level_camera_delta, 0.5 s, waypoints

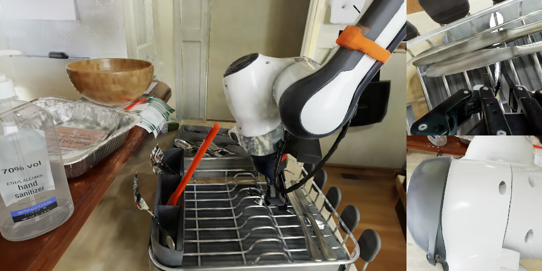R 197 405 473, 38 92 3, -26 14 -95, 21. Camera 472, 1 45 89, 100 -3 0

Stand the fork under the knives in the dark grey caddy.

R496503501500501501479
